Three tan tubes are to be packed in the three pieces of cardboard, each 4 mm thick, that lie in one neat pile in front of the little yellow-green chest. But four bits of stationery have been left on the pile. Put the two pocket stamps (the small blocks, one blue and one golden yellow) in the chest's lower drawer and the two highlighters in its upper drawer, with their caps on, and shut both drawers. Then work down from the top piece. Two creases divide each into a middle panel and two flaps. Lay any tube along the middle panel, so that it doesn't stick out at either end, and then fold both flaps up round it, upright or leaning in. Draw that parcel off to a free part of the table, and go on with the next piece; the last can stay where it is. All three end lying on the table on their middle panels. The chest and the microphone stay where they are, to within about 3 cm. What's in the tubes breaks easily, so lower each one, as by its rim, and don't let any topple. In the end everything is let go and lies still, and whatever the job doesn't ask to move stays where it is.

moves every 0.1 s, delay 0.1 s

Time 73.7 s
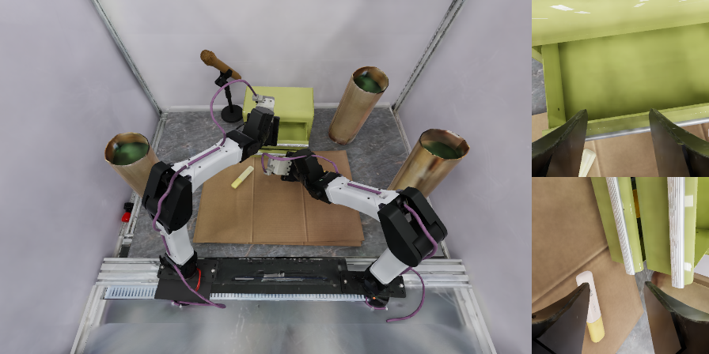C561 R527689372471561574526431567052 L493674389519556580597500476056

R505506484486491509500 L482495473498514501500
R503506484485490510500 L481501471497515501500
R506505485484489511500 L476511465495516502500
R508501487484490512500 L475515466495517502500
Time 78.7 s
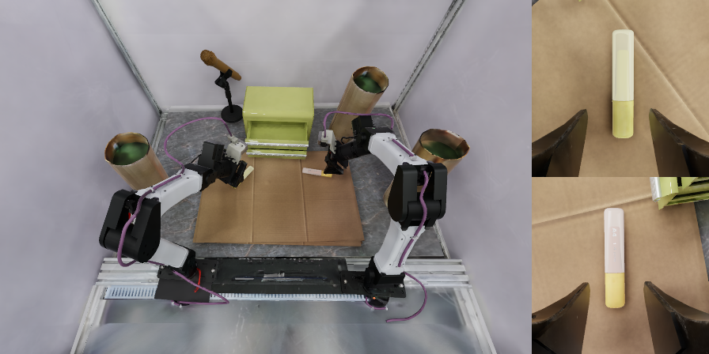C561 R550697372430570516523501597052 L467700364543573554579499439056

R488524498 L509515506
R488521498 L509513504
R489518498 L508512502
R490518498 L507514499
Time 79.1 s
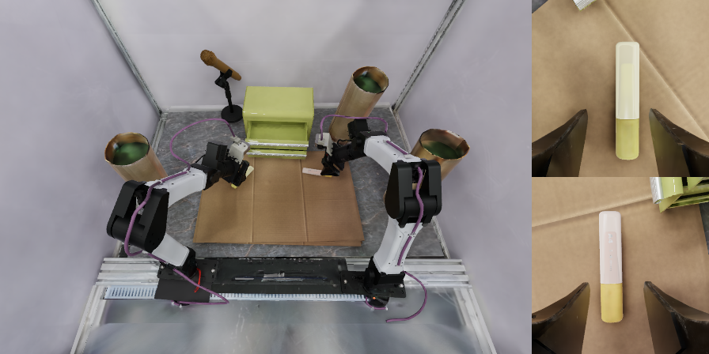C561 R547701373430569516523501597052 L469703368543572555579500439056

R491518497 L506513498
R492518496 L506513498
R493517495 L505513497
R493517495 L506513497
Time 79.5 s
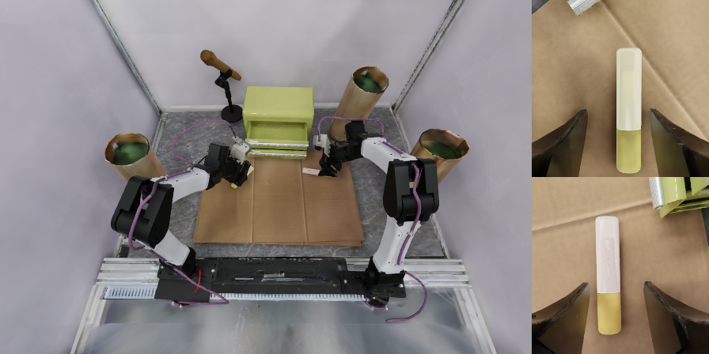C561 R546704373429569516523501597052 L470706369543571555579500439056

R492517495 L506513496
R493515495 L505511496
R494513494499500497494 L504508495500500499494
R495511494499500497494 L503506494500500499494
